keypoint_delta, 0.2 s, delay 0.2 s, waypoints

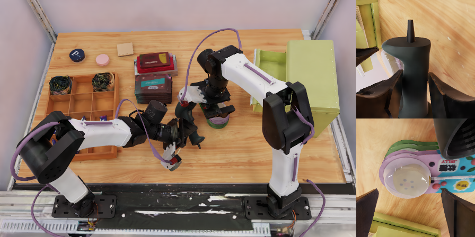R 108 841 513, -15 99 -5, -36 -1 93, 87. L 14 861 424, 81 58 1, -58 81 -11, 35. Camera 936, -3 88 48, 100 3 0

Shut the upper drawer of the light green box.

R509466507498519547546477565 L500500500521471504480527496
